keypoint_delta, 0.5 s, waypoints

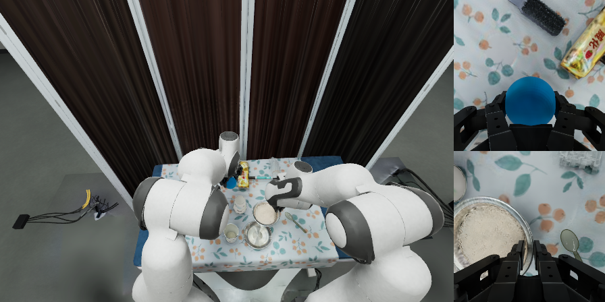R 223 1016 509, -15 99 -4, 97 15 20, 13. L -11 957 628, 0 100 -1, 85 1 53, 53. Camera 1107, -2 75 66, 100 3 0

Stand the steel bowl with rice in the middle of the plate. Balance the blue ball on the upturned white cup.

R454500456517502484487498492 L520500475504500502496500498
